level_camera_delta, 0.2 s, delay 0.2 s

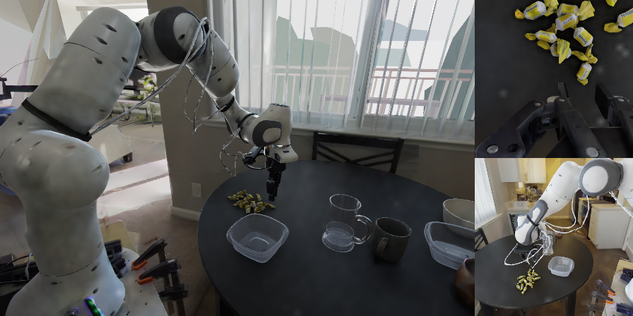R 135 522 837, -2 100 -2, 37 2 93, 34. Camera 584, 0 40 92, 100 0 0

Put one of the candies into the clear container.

R509513506502508499499
